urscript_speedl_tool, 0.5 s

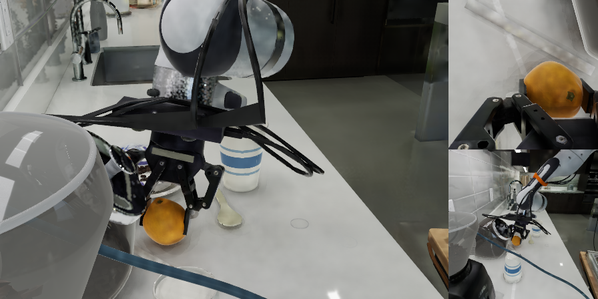R -83 383 595, -16 96 -22, -97 -11 20, 58. Camera 413, 0 41 91, 100 0 0

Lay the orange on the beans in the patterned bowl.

speedl(in_tool([0.007, 0.002, -0.023, 0.01, 0.01, -0.01]), a=5)
rq_move(203)
